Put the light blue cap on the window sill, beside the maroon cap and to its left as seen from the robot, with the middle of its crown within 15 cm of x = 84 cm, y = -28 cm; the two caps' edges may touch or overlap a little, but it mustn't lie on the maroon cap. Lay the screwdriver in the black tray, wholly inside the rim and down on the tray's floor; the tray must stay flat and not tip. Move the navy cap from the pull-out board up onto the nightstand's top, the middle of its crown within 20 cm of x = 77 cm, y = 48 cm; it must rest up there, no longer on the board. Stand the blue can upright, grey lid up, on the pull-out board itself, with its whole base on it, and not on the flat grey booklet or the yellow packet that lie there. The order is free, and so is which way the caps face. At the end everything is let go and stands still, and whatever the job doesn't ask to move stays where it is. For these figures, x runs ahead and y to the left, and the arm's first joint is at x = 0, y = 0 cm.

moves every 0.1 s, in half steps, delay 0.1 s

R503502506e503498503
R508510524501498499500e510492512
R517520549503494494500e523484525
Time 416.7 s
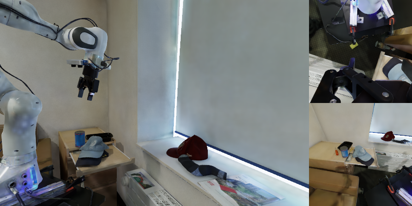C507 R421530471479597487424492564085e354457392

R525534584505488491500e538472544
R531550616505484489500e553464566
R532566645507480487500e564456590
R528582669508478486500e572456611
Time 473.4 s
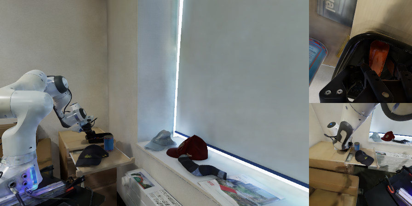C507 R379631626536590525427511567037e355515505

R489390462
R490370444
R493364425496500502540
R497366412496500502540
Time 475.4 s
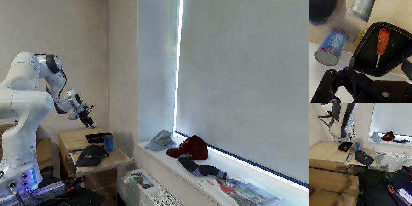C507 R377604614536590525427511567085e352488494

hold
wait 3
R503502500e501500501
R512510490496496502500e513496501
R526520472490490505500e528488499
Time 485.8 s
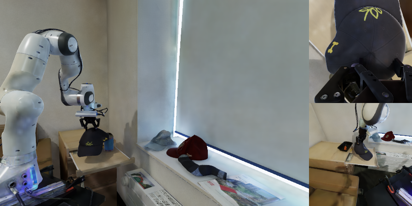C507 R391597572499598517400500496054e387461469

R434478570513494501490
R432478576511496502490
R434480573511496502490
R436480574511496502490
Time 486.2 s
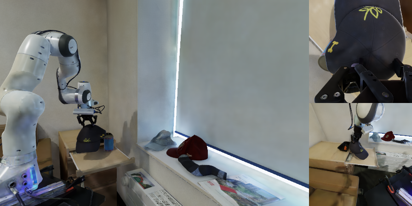C507 R382593581497597523400499492054e385462472

R437480576513496501490
R439482574511498500490
R437482576511498500490
R439480577513496501490
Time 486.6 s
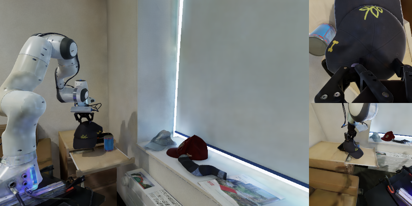C507 R373590591495596528401498489054e384465475

R443480575511496500490
R443480578511496500490
R440480578513498498490
R442482577511498500490
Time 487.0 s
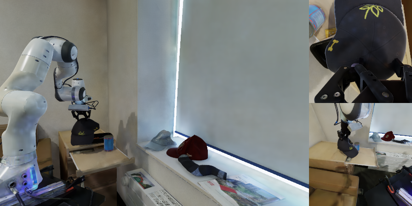C507 R363586602493594533401498486054e382468479

R440482578511498500490
R440480578513496501490
R443482578513496498490
R443482578513496498490
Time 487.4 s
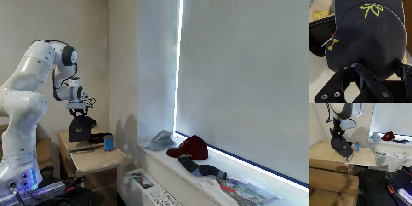C507 R354582612491592538401497483054e379471484

R440480581513496498490
R442480580511498500490
R440480581511498500490
R440480581513498498490
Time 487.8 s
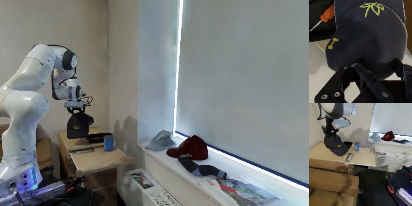C507 R345578622489589544402497480054e376476489

R443480578511498497490
R440480578510496498490
R439480580510496498490
R442482580510496498490
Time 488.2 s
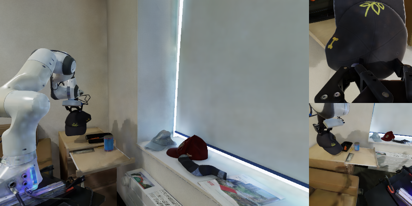C507 R336575632486586549403497477054e373482493

R443506578511496497490
R446528578511496497490
R454540569510496495490
R468564555511496497490
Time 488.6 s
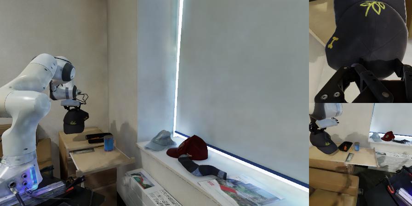C507 R327575642484583553403497475054e369491499

R482578540513496498490
R490584531516496498490
R495588526513496498490
R492588523511496497490
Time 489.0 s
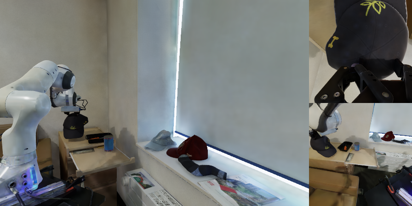C507 R325587646483581556404498473054e367502503

R489582520508496497490
R487582520508496497490
R487582520507498496490
R488580519507498496490
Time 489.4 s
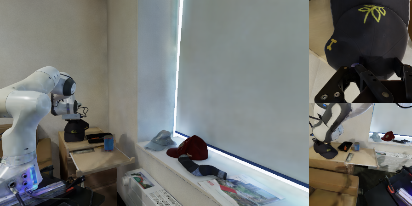C507 R325601647482580557404498473054e366511506

R488558519507498496490
R486548517507498496490
R488540516507496496490
R489534515507496496490
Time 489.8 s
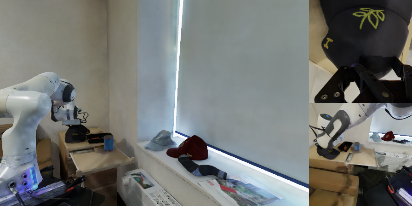C507 R325612648482580557404498473054e365520507

R489532515506496497490
R491528513506498497490
R489522512506498497490
R488518510506498497490
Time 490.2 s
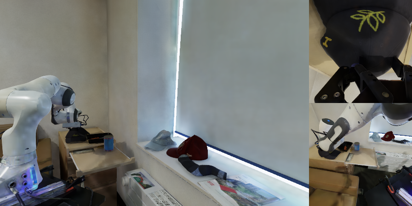C507 R325617648483580557404498473054e364526508

R489516509506496497490
R489516509506496497490
R490518507504498496490
R490516505
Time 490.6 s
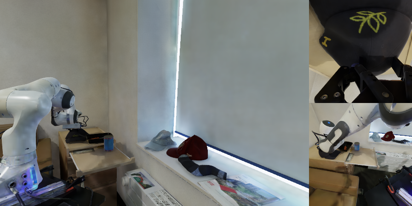C507 R325619649482579558404499473054e363529508

R490516502
R490516499
R491516497
R491516497
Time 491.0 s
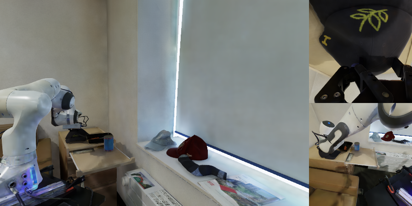C507 R325619650483579559404499473054e363530508

R491516497
R493516496
R497514494
R500514494
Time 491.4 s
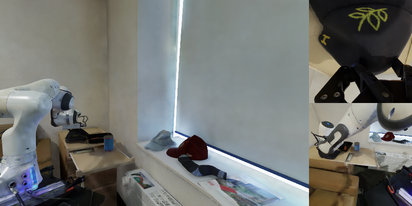C507 R323619651483578560404501472054e362531507

R501514493
R503514491
R503514491
R503512491
R503514491
R503512491
R503512491
R503512491
R501512493497500500514
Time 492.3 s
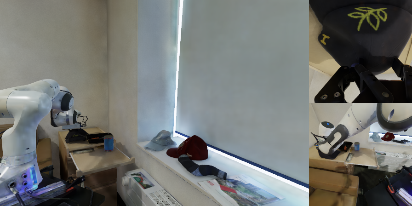C507 R323619651483578560404501472054e362532507

R500512492497500500514
R500512492499500501514
R498508493499500501509
R505464477
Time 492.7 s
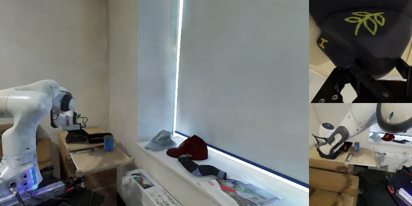C507 R323622649483579559404501471068e362532507

R513424460
R521398437
R527384416
R533380397493502499517
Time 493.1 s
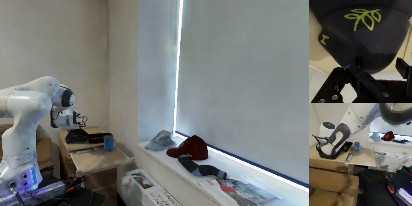C507 R323617647482577561404501471068e363524507

R537380384493502499517
R532408401493502499514
R527436421494502500505
R519458444
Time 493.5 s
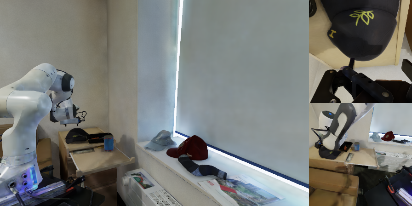C507 R326604638483578560404501471085e365505504

R514472461
R510476474
R508474483
R508476486
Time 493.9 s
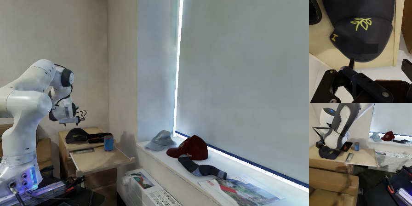C507 R327603634483579559404501472085e365499502

R505482489
R501490493
R498500496
R497504500
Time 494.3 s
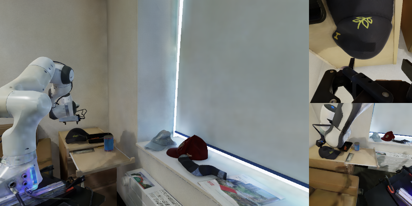C507 R328599632483579560404501472085e366495501

R497506503
R497504506
R497502506
R497502506
R497502506
R497502506
R497502506
R497502506
R497502506
R499502507
R499502507
R500504506
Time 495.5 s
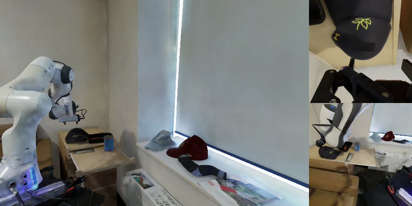C507 R328599632483579559404501472085e366495500

R500504503
hold
hold
hold
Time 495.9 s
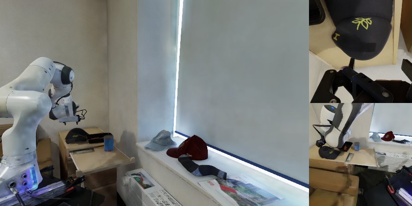C507 R328600632483579559404500472085e366496501

hold
hold
hold
hold
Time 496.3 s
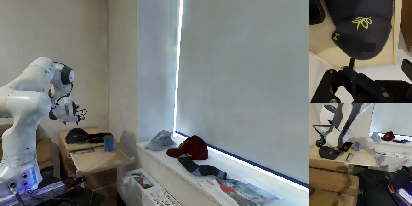C507 R328600632483579559404500472085e366496501

done
